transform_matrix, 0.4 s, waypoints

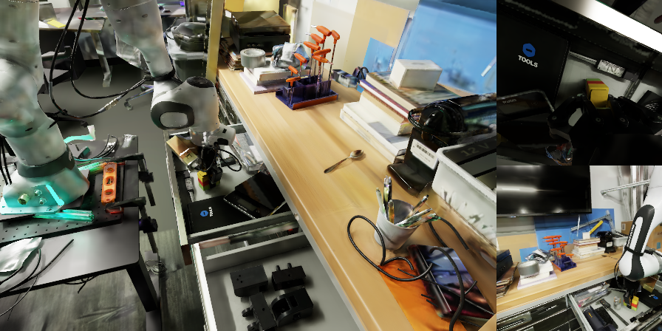R 424 -18 217, -1 0 -100, -38 92 0, 32. Camera 363 -742 859, 20 75 -63, 97 -25 0
matrix: -0.924 -0.382 -0.013 0.424 -0.382 0.924 -0.005 -0.018 0.014 0.001 -1.000 0.217; gripper: 0.032

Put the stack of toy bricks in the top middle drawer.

matrix: -0.922 -0.386 0.006 0.425 -0.386 0.922 -0.003 -0.023 -0.004 -0.005 -1.000 0.215; gripper: 0.000
